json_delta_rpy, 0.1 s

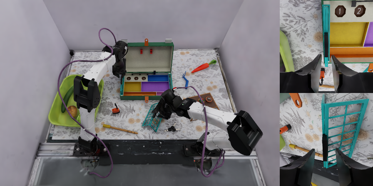R 190 -60 85, 40 40 -83, -34 -77 -54, 38. L 417 155 143, 34 1 -94, -1 -100 -1, 20. Camera -209 11 972, 51 3 -86, 1 -100 -3

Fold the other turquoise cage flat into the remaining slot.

{"right": {"position": {"x": -1.3, "y": -1.8, "z": 4.8}, "rotation": {"roll": 0.2, "pitch": -0.2, "yaw": 0.0}}}
